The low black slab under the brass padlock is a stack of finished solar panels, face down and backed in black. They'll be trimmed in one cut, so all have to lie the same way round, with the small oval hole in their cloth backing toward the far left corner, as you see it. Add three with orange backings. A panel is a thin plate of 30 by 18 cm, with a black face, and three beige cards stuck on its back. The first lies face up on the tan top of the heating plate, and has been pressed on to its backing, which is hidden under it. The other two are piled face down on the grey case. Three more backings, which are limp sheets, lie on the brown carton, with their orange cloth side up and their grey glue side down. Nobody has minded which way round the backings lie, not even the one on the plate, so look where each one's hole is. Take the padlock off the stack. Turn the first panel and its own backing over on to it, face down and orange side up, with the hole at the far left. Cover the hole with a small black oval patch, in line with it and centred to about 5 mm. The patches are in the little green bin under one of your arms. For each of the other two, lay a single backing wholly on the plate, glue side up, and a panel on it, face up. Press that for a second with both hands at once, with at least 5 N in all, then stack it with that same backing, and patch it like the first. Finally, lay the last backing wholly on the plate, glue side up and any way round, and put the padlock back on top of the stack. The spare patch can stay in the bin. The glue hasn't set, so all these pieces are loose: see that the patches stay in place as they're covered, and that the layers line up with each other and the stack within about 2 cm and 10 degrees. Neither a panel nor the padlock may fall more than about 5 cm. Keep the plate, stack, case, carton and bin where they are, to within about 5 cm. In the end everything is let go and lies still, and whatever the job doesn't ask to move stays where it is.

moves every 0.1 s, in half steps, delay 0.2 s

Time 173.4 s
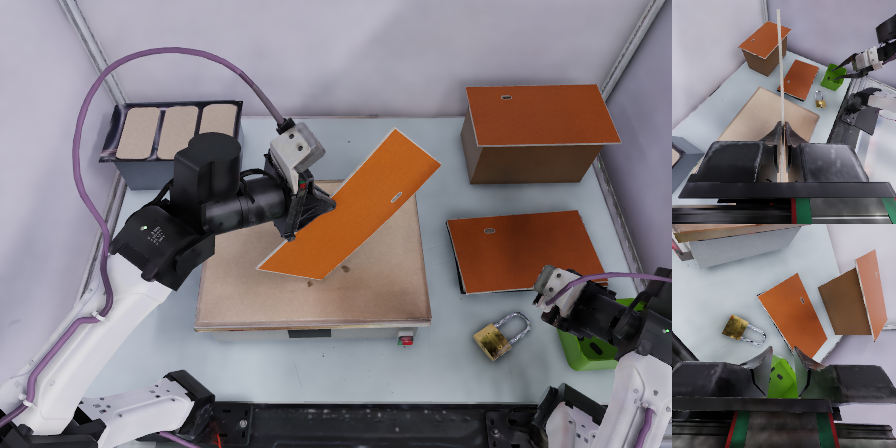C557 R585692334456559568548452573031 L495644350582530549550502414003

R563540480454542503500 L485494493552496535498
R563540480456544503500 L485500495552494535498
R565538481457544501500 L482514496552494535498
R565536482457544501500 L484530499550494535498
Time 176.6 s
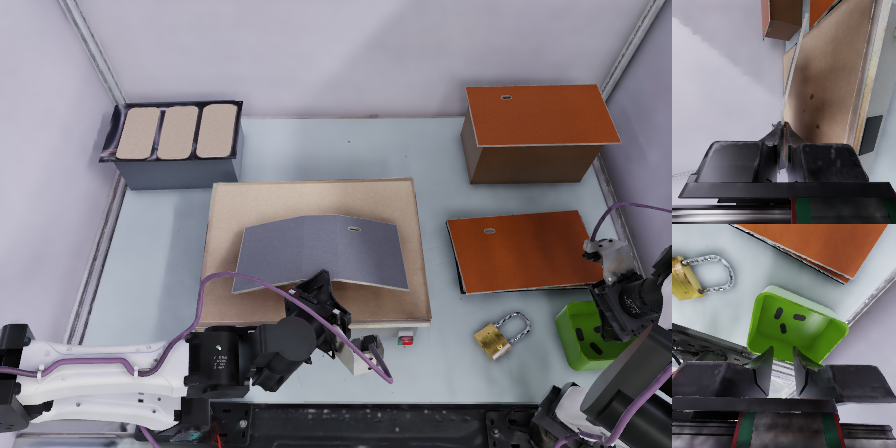C557 R616714326488597523591502541030 L493678338558527577501594467003

hold
hold
R498530502498502500500 L500518500
R494560501 L500532498
R492576500 L500538498
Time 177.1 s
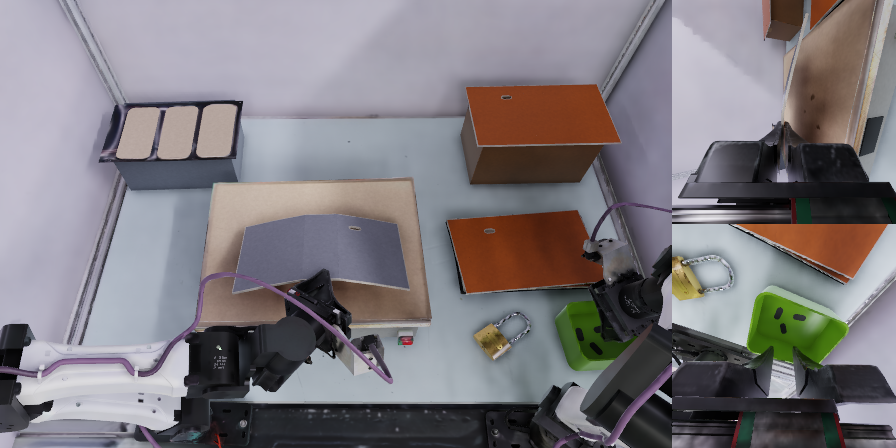C557 R617714326488597523591502541030 L493678338558526577501594467003

R491578496 L502544498
R498566502 L505546497501500494498
R501552504 L507540497487500493514
R500544502 L507526495475500495509
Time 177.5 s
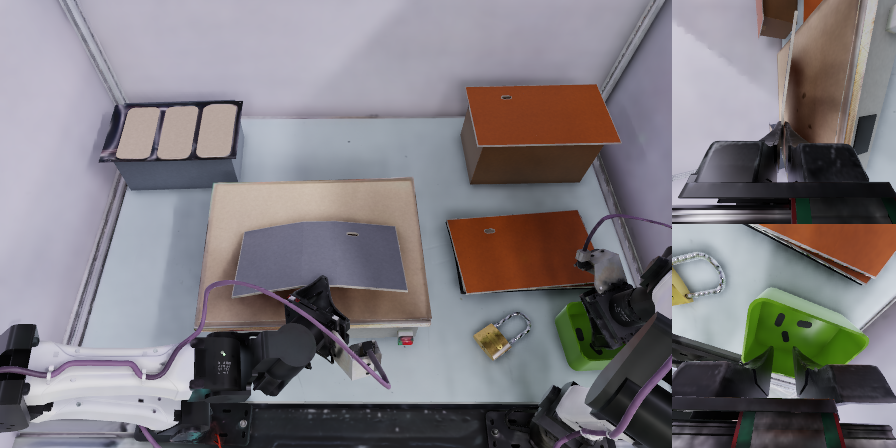C557 R616724326487597522592504539030 L492686338557527578499594467003

R498532502 L509510496463500492518
R496524499 L509510494454502495509
R493522496 L506522489454502497509
R489520492 L506536481455504501500
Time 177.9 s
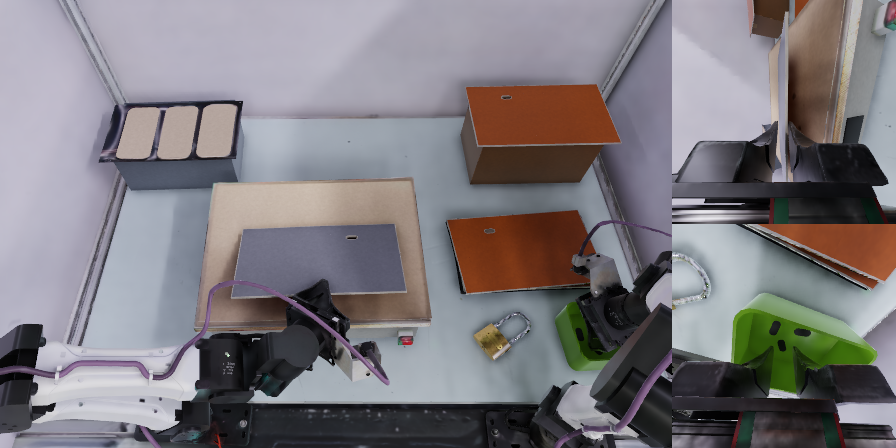C557 R617729327489597524592502539030 L492688338557533575503591458022

R488522489 L503546474456506503500
R488522489 L503544474456504503500
R488520489 L503536476459502500500
R488516489 L505532476459502500500
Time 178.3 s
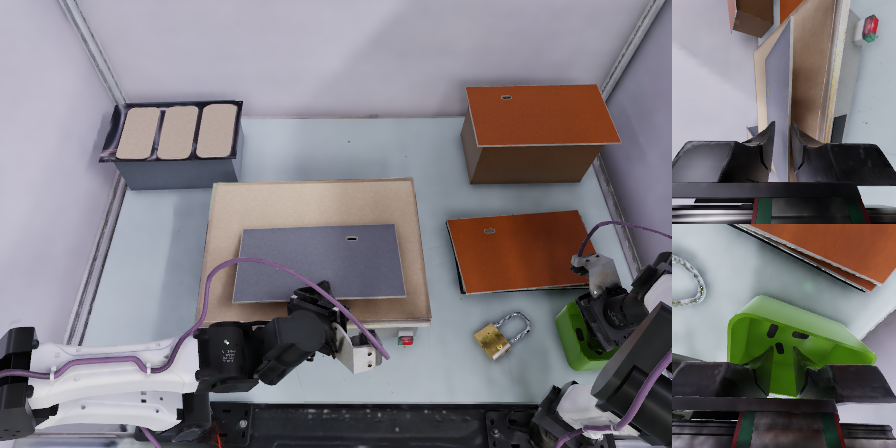C557 R617730327489596524592501539030 L493692337558544569502583445023

R488514489 L503520466467502500500
R488512489 L503506456476502499500
R490510490 L503482456484502499500
R493508493 L500464461488500498500
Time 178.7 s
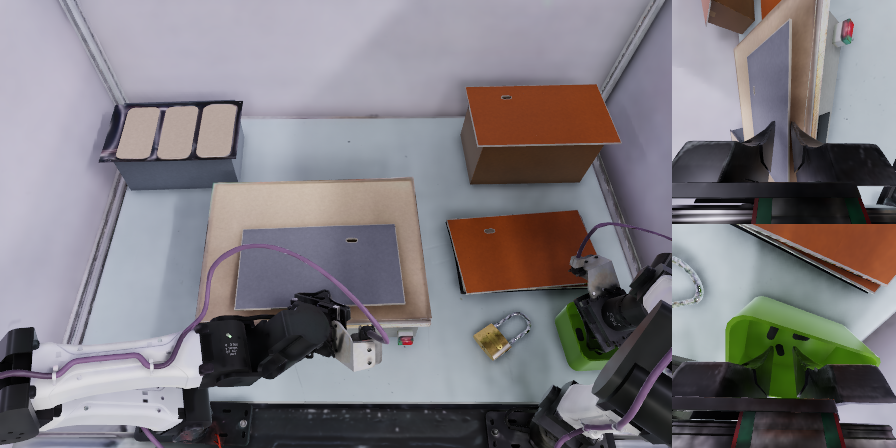C557 R617731327489597524592501539030 L492696334557554562502575434023

R493508493 L487444481487494493507
R493508493 L475436495486490491507
R493506493 L459440510477486483510
R493506493 L447450520471484480506
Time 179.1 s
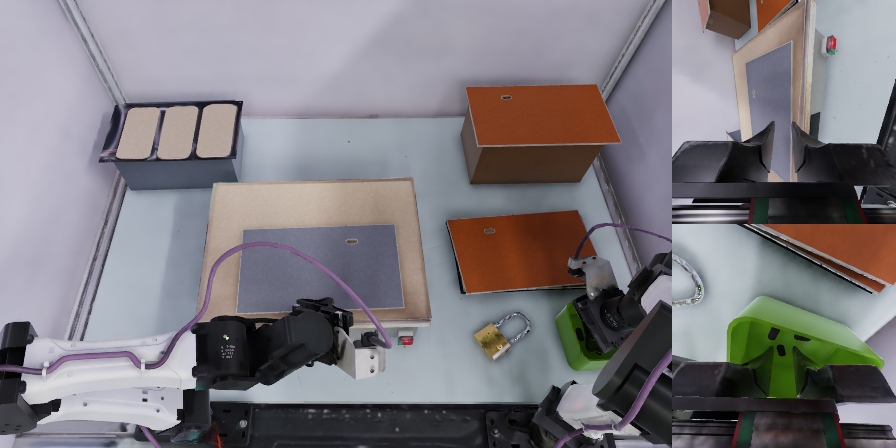C557 R617731327489597523592501539030 L494690330560555559503571430030

R493506493 L440464527464484474511
R493506493 L443472521459488471507
R493508493 L450476514455492469511
R493506493 L457476510454496466507
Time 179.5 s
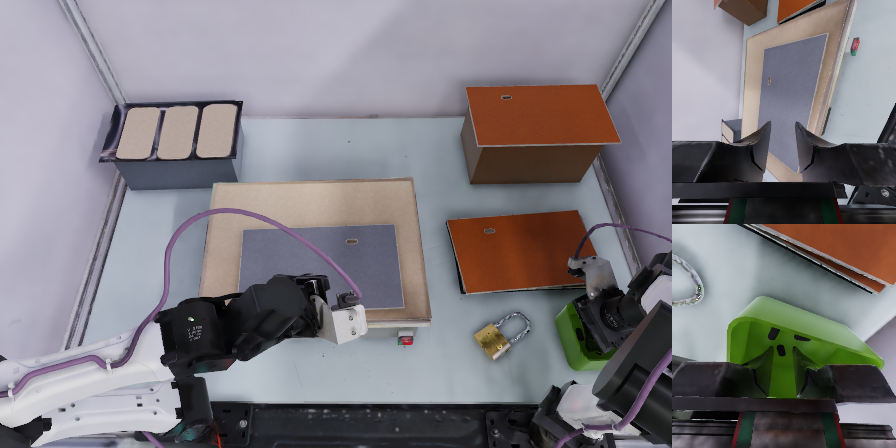C557 R617731327489597523592501539030 L484683337558553562522563425041

R493506493 L464474505454500464511
R493506493 L467472502455502462507
R493506493 L472468498455502458511
R493506493 L476468497456504456507
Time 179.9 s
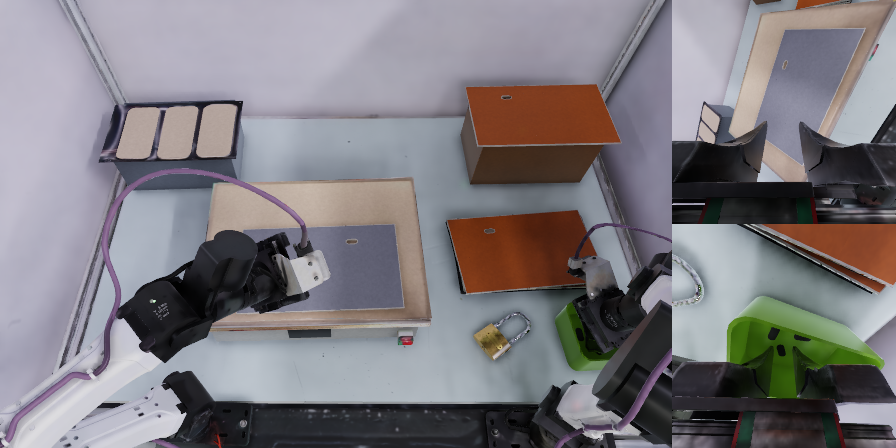C557 R617731327489597523592501539030 L475680344558554561539547421051

R493506493 L478470498456504456511
R493506493 L480470498454506456507
R493506493 L482468498454504454511
R493508493 L484464499457504452507
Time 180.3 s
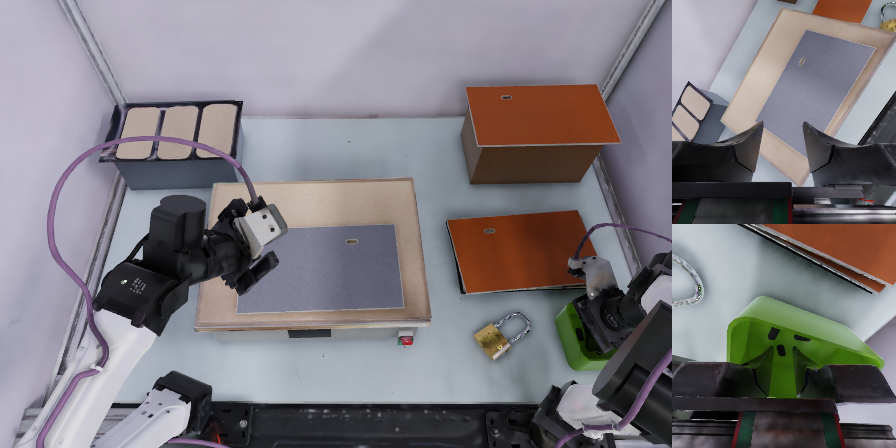C557 R617731327489597523592501539030 L464676351561553559556524421065

R493506493 L484464499457504451511
R493506493 L482460498459502451507
R493506493 L481458502459502449510
R493506493 L481456502459500449506
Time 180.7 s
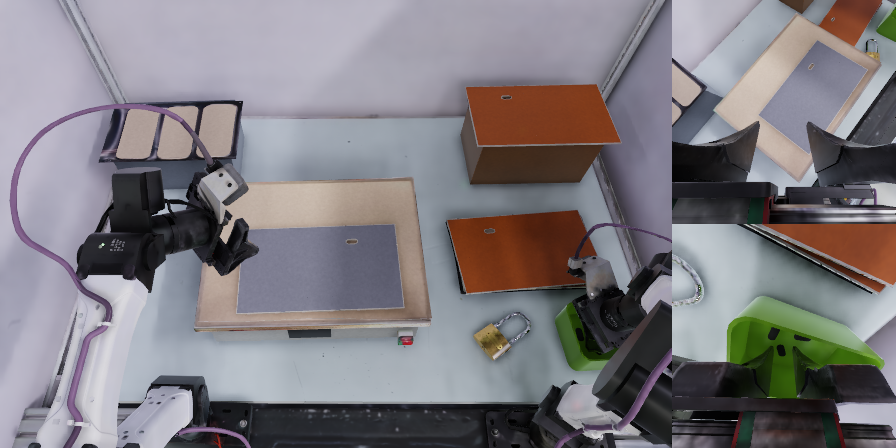C557 R617731327489597523592501539030 L456672357566551556565499424078

R493506493 L481456502459498449507
R493506493 L481454504460498447500
R493506493 L496460491470502457500
R493506493 L500460490472502458500
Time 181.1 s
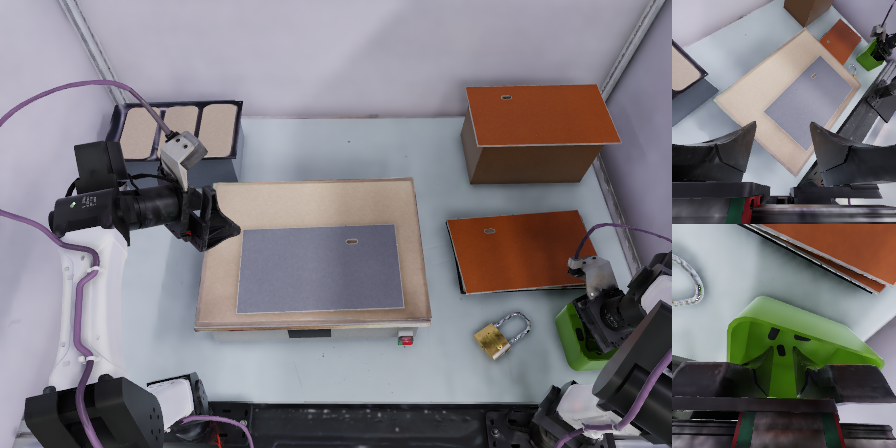C557 R617731327489597523592501539030 L448668363570548553569476432085

R493506493 L502462488475500460500
R493506493 L497456493475498460500
R493506493 L502464492480500465500
R493506493 L508466489480500465500
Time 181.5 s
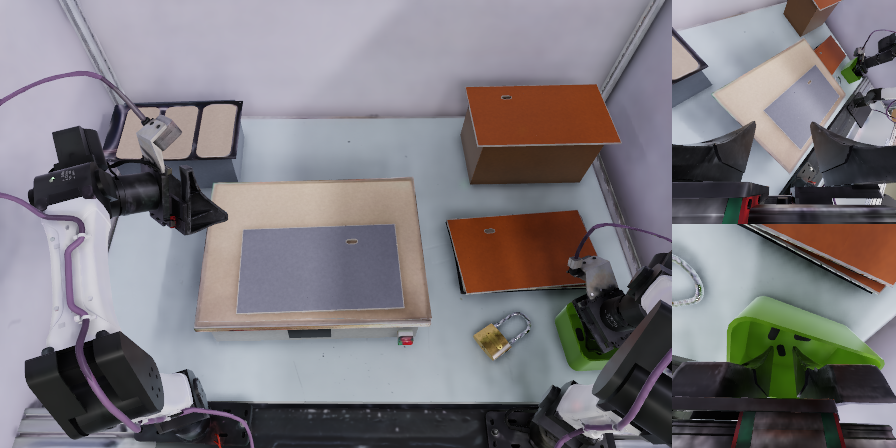C557 R617731327489597523592501539030 L443666366572545552568462438085

R493506493 L511466488482502468500
R493506493 L508462489482500468500
R493506493 L506464493482500468500
R493506493 L508466491482498468500
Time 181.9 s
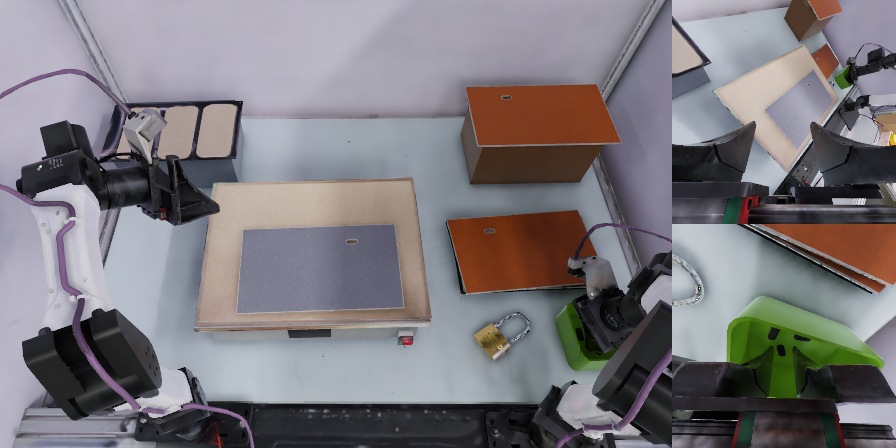C557 R617731327489597523592501539030 L441665368574544551567455442085

R493506493 L508466489482498468500
R493506493 L508464491484498468500
R493506493 L513464488486500471500
R493506493 L517468487489502473500
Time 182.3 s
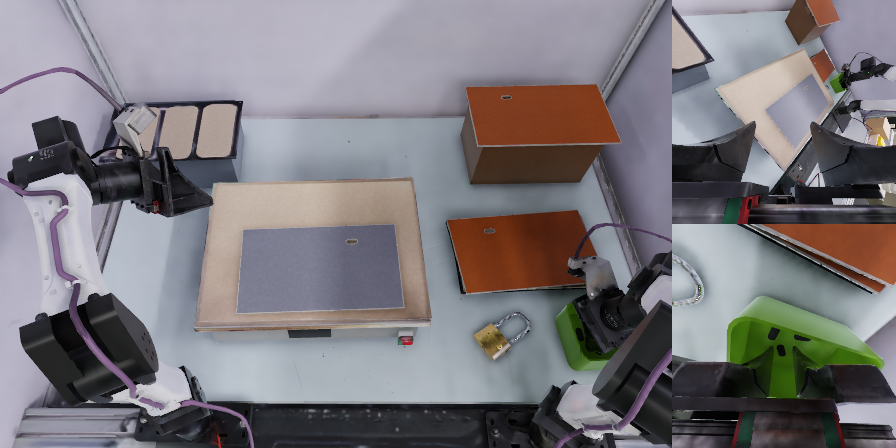C557 R617731327489597523592501539030 L439664369574543551567449446085

R493506493 L520470484491502476500
R493506493 L520470484493502476500
R493506493 L520470484493502476500
R493506493 L520470484493502476500
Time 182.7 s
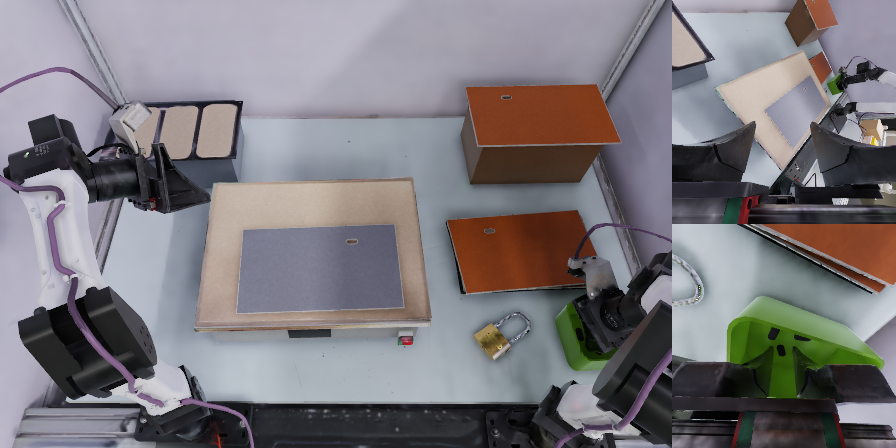C557 R617731327489597523592501539030 L438664370575543551566447447085

R493506493 L517472485494502480500
R493506493 L515478489495504483500
R493506493 L510486492496502489500
R493508493 L507496497497502493500
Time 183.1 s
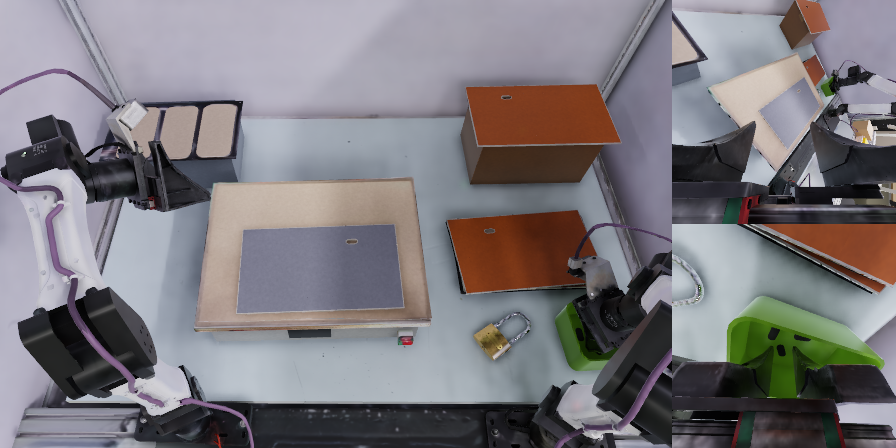C557 R617731327489597523592501539030 L440660368578538550562441448085

R493506493
R493506493
R493506493
R493506493
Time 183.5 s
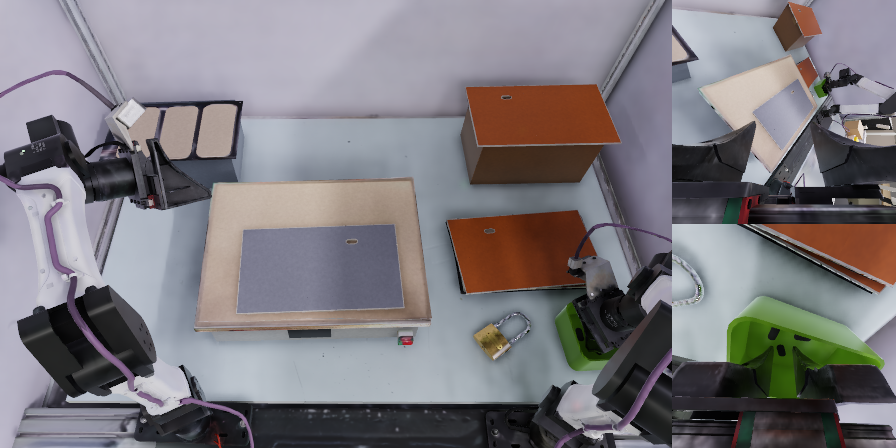C557 R617731327489597523592501539030 L441659367579536549560438448085

R493506493
R493506493
R493506493
R493506493 L498504502
R493506493 L498504502
R493506493
R493506493
R493506493
R493506493
R493506493
R493506493
R493506493497500504470 L485510515507488507494
R493506493497500504470 L469518531511474515494
R493508493497500504481 L457524542514462521489
R492508490497500505489 L449512549521456529493
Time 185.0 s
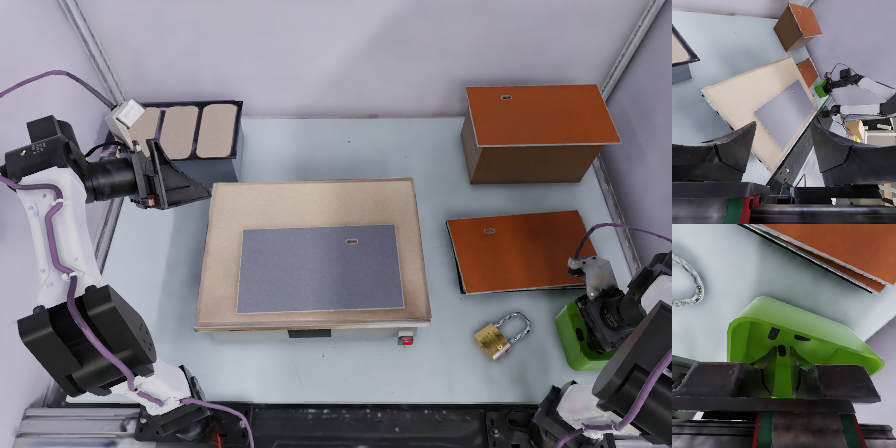C557 R617731327490597524592500539011 L440662369578537551561438450080

R492506490497500504489 L443500558526452532488
R491506492497500504489 L438500563526450532492
R489506492 L436504567525448529488
R489506492 L436504567525448529493
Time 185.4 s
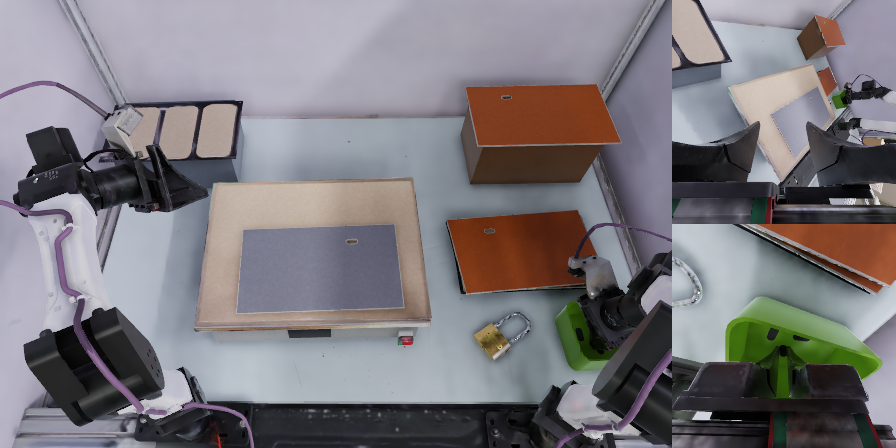C557 R617731327490597524592500539011 L434667374563541566576449459067

R492506490 L436500567527446530488
R492506490 L438496565528448532493
R492506490 L438490565528448532488
R489506492 L434486566530446533493
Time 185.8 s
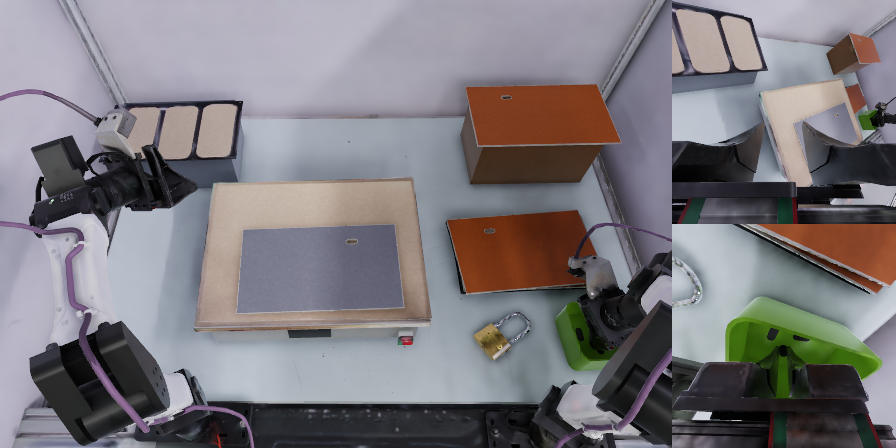C557 R617731327490597524592500539011 L427673382542544580589461475054

R489506492 L432484566533446531490
R492506490 L430482563533444531495
R492506490 L433476560533446529494
R492506490 L436468554533450527500
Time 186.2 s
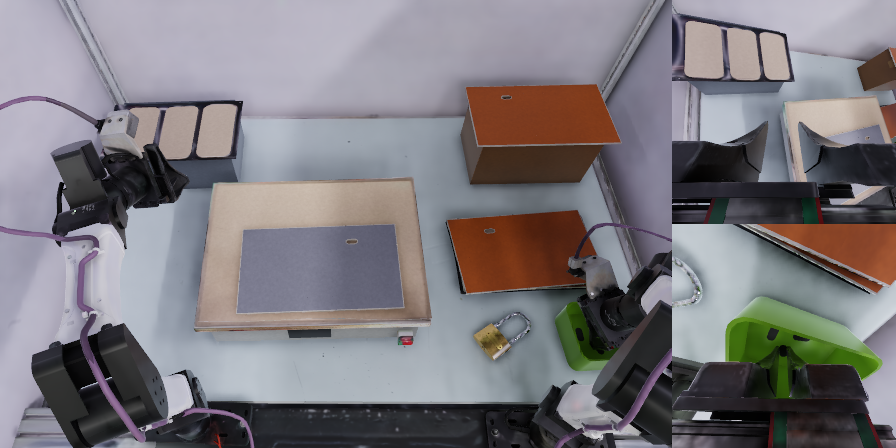C557 R617731327490597524592500539011 L420679389519543588596475491043

R489506492 L441468547532456525500
R489506492 L454468536525466517500
R492506490 L461472533522470515500
R492506490 L466474528520474512500
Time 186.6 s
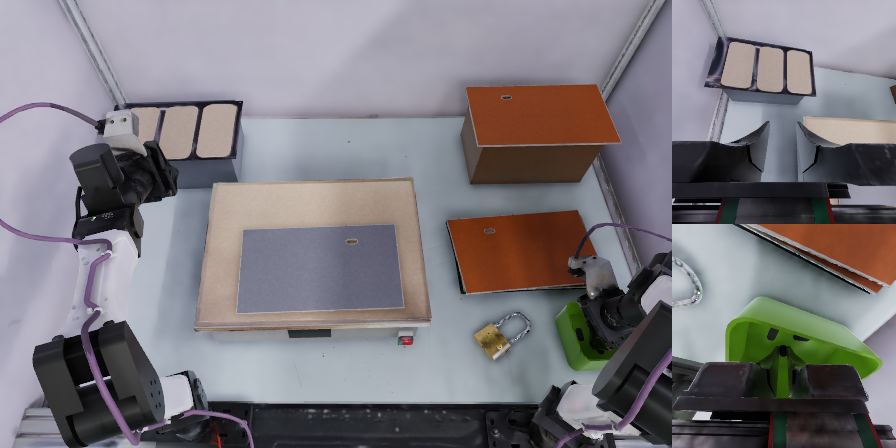C557 R617731327490597524592500539011 L414679395499536593599486506041

R492506490 L470480527518476510500
R489506492 L471484523516478509500
R491506492 L473482523516478509500
R492506490 L475480523516478509500
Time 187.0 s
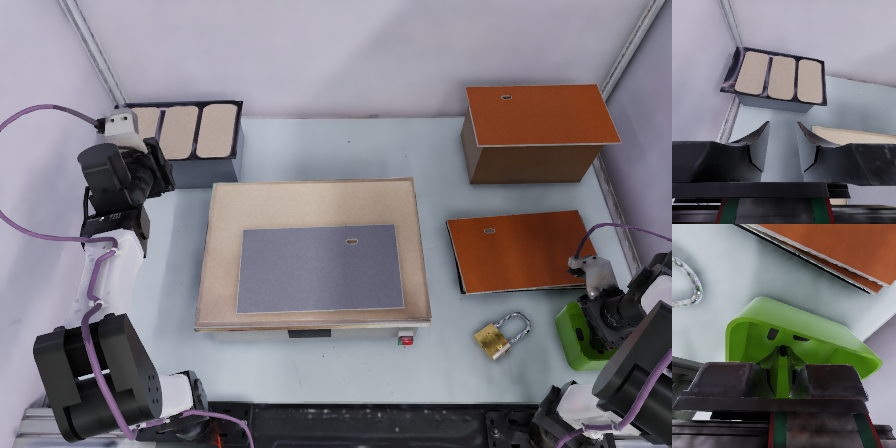C557 R617731327490597524592500539011 L411680398490533594599491514041

R492506490 L478478520516480509500
R492506490 L481476514515484507500
R491506492 L484476511513488505500
R489506492 L488474508514490503500
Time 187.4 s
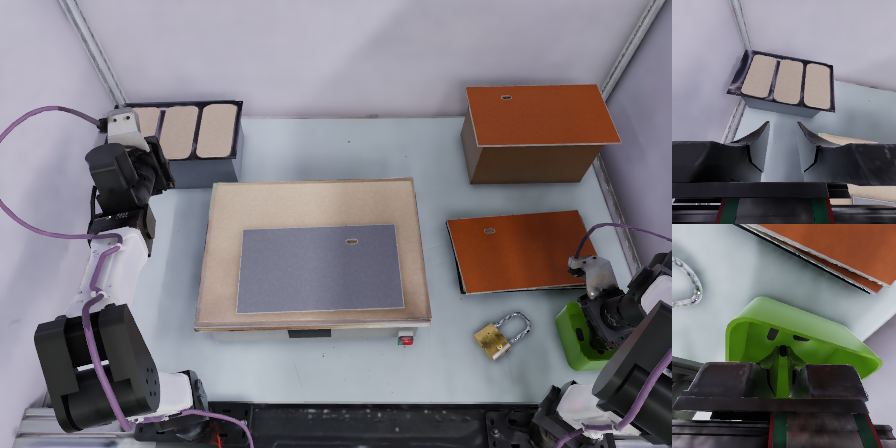C557 R617731327490597524592500539011 L409681400483531594598494519041

R491506492 L490476508512492502500
R492506490 L493476507512492502500
R492506490 L493478507512492502500
R492506490 L495480505510494502500
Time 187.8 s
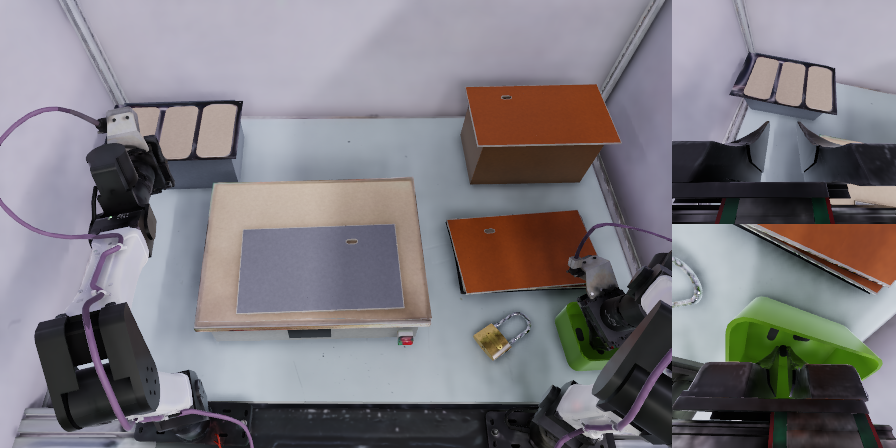C557 R617731327490597524592500539011 L408680400482529594598494520041

R491506492 L497486504506496501500
R489506492 L498490502
R491506492 L500494500
R492506490 L500496500
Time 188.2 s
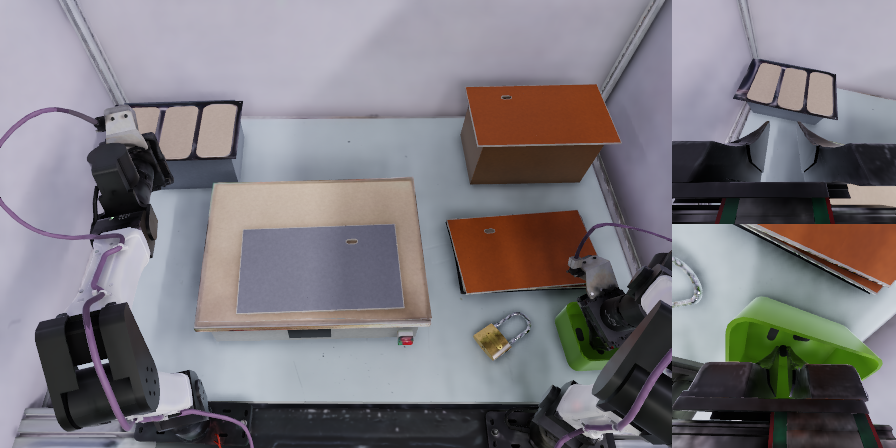C557 R617731327490597524592500539011 L407678401480526594597495523041

R492506490 L502496500
R492506490
R489506492
R489506492
R492506490
R492506490
R492506490
R491506492
R490506490
R491506492
R492506490
R492506490
R492506490
R489506492
R491506492
R492506490
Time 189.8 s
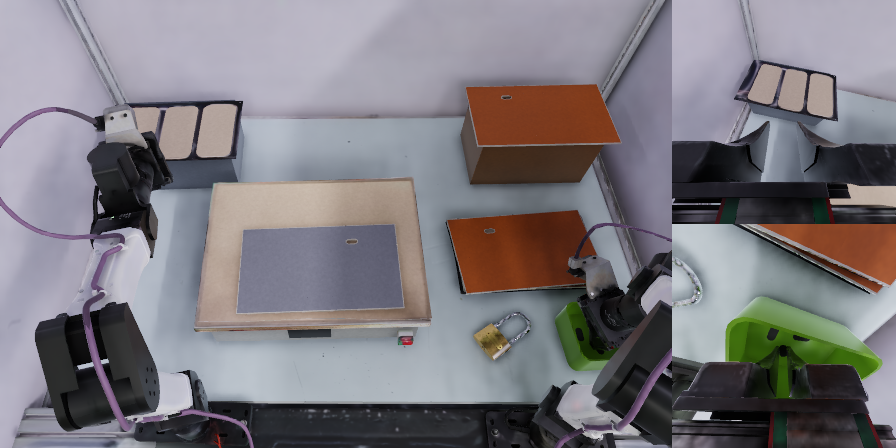C557 R617731327490597524592500539011 L407678401479525595597494523041

R492506490
R492506490
R489506492
R489506492
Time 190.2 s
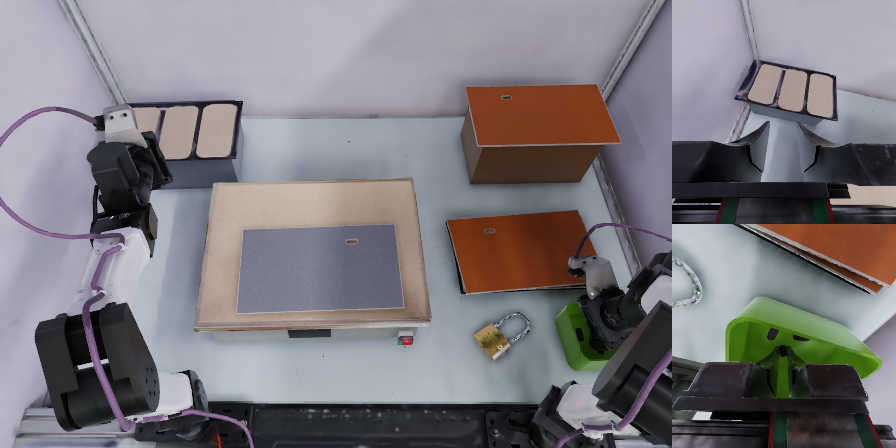C557 R617731327490597524592500539011 L407678401479525594597494523041

R491488492 L497506504509496486500
R491468492 L497516505516492471500
R493448493 L496524509523488458500
R496430497 L494536511524488452500
R502404513502498498490 L493540513524488450500
R498390518504494499490 L489538514524488452500
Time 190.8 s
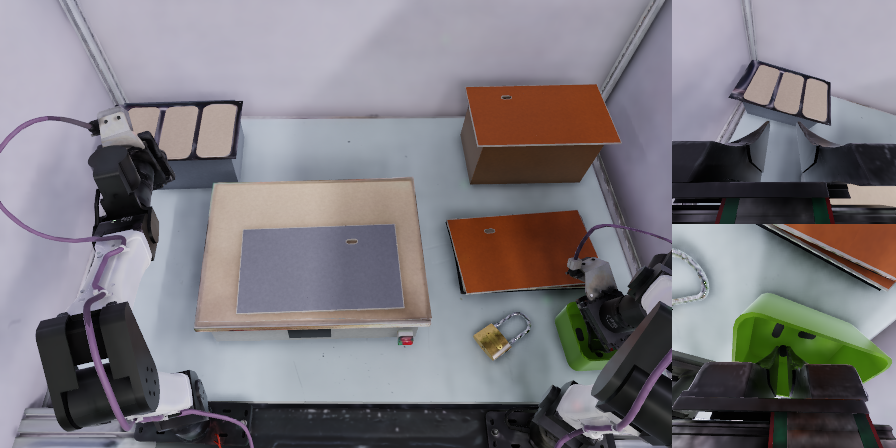C557 R615728326488597521592503539011 L408679402479521595594479526041

R493402513502494500490 L493530513522490460500
R479420522500484502490 L494526511525490458500
R465436532500476502490 L492528511525488456500
R452454554500464502490 L488534510526488452500
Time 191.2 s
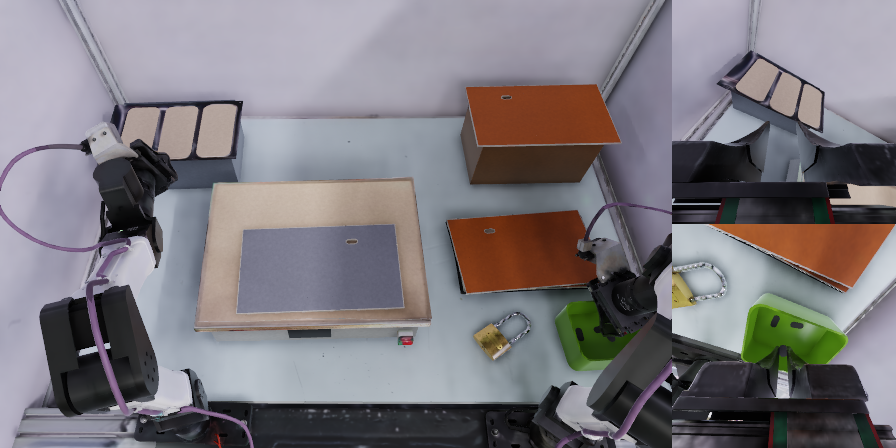C557 R616716329488597522591501542011 L408683404477517596586458528041

R450468567500458502490 L486538509526486450500
R465480552500468502490 L485528505522488462500
R466484556502468500490 L485522503524486462500
R467482565506464499490 L485520503524486460500
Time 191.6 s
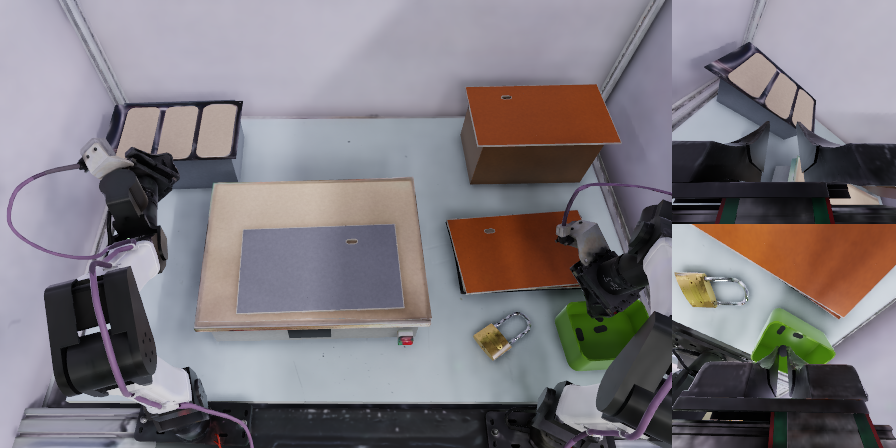C557 R608713338483597517580503560011 L408688406476513596573438527041

R474480560506468499490 L484520501521488467500
R468482569508462500490 L485530501520486463500
R467484575508458500490 L484530499522486462500
R472480568510464500490 L484524499519488467500
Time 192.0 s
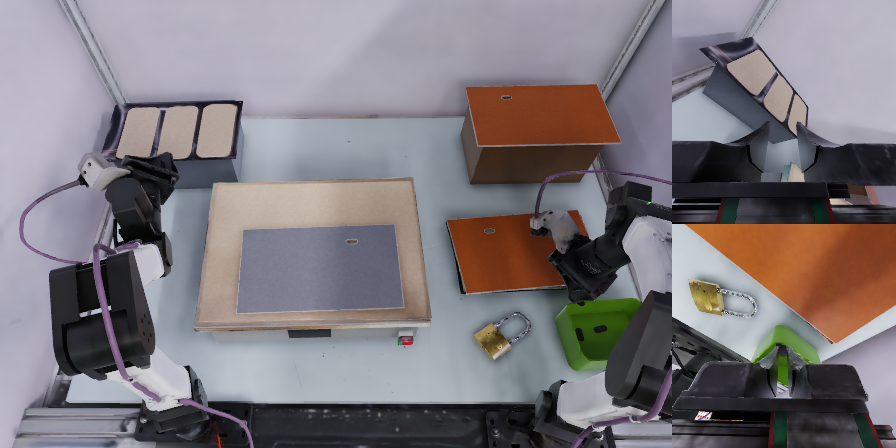C557 R603714344481597513571505570011 L408689407473509596562426524041

R465482574510460502490 L486530497519486465500
R462482576510458502490 L488526498522486462500
R470480569510464502490 L489522496519488467500
R461482574507460504490 L491530496518488463500
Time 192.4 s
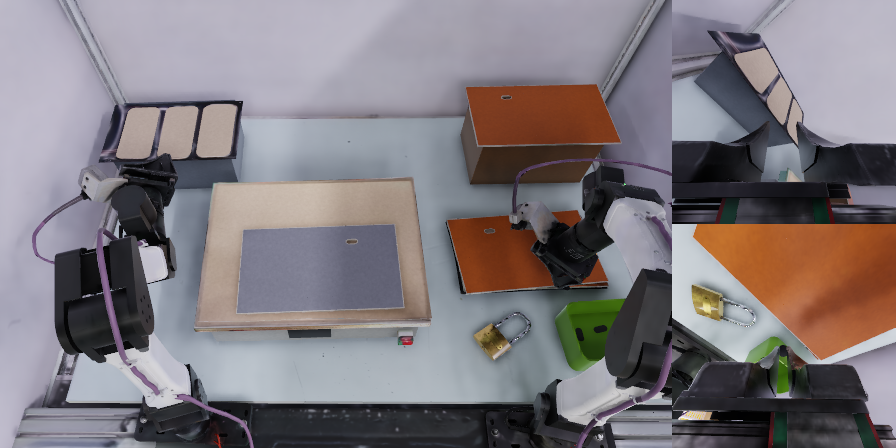C557 R598714353479597509556504582011 L406692409468505595546413520041

R456484575507456504490 L493528496520488461500
R463482564507464504490 L495524497519490467500
R458484565507460506490 L497532495517490465500
R454484564505456505490 L495530495520488461500
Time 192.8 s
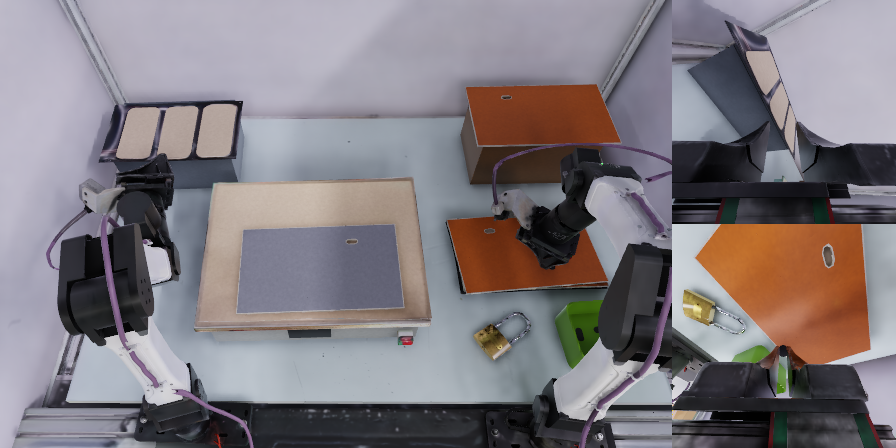C557 R594715363478597507542503591011 L405695410464504593532406516041

R461480560505462505490 L497522493518490469500
R456482565505458505490 L496528497517490469500
R454484556503458507490 L495524497516490471500
R459482553503462507490 L494520499515492475500
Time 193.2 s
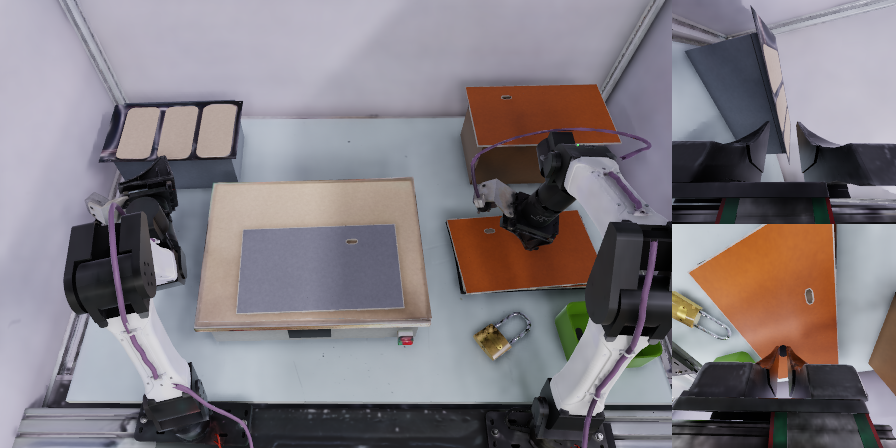C557 R588715372477597504525502597011 L405698411461503592516402510041

R462484547501464506490 L495516505512492480500
R467484534501468506490 L494506511511494484500
R472480529501472506490 L495500513510496490500
R475480523501476506490 L496502518507496493500
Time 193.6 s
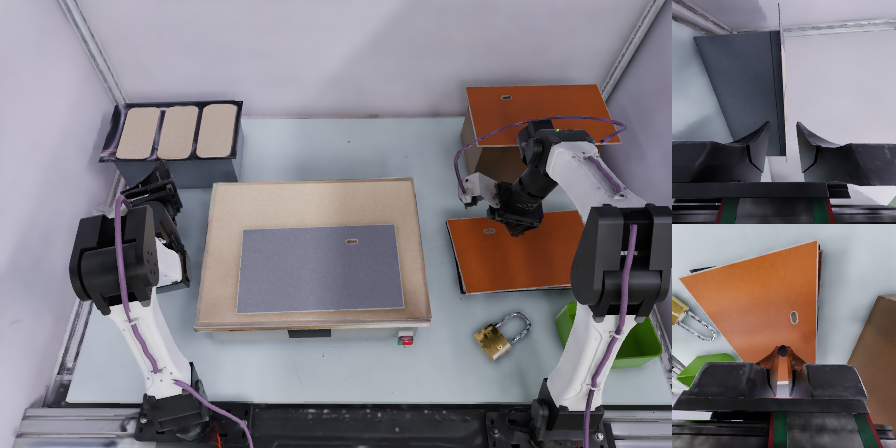C557 R583716381477597500507502600011 L405701412457503590503400505041

R478480518501480506490 L496508518503498496500
R480482516501484506490 L498510518
R484482509501488506490 L498512512
R484482507501490506490 L498520510
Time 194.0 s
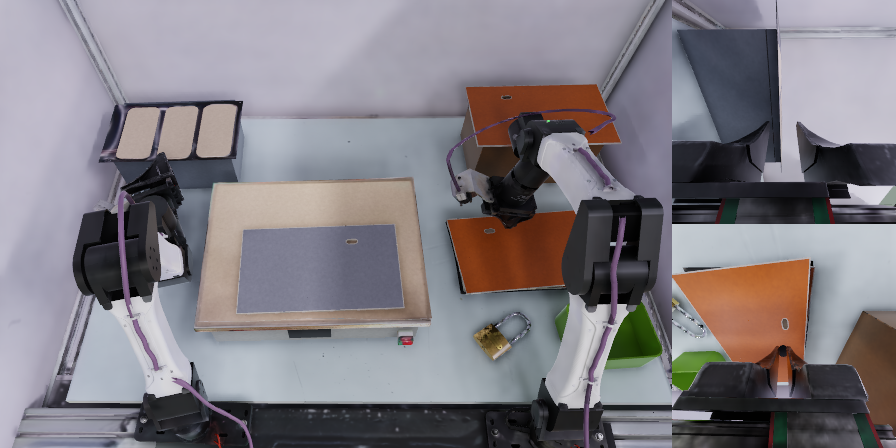C557 R581716384477597498498501600011 L404699416457500590500400500041

R486482507501492506490 L500526510
R486480509501492506490 L499530514495498497500
R486482509501492506490 L499530514493498496500
R487482505501492506490 L498532510492498498500
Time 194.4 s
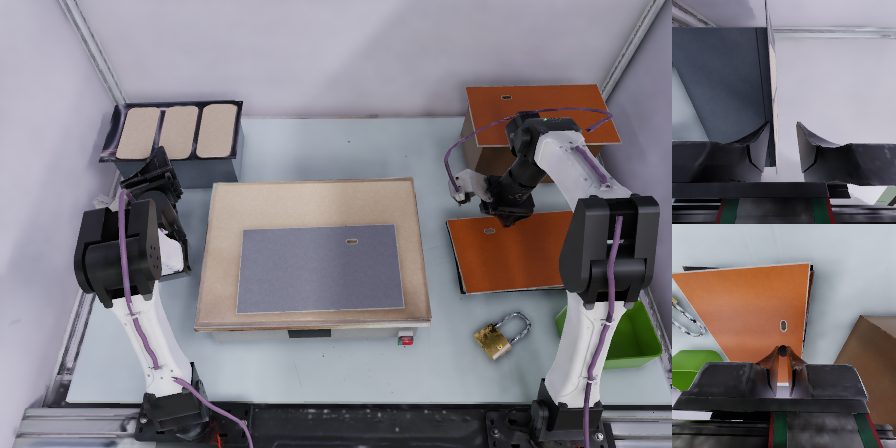C557 R580716385477597497496502600011 L404697418457498590501400498041

R487482504501494506490 L499532504492500498500
R489480504501494506490 L498532500492500498500
R489482504501496506490 L498532498492500498500
R491484504501496506490 L498530498492500498500
